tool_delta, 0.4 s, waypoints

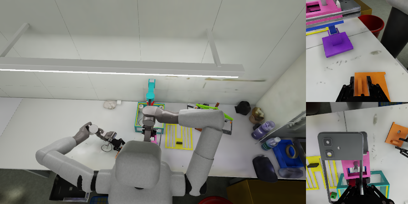R -12 1020 435, 0 100 0, -99 0 15, 6. L -191 1182 407, 79 50 -36, -41 -1 -91, 28. Camera 1235, 1 82 57, 100 -1 0

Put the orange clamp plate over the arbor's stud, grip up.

R499522512500500491494 L501498498500500500499
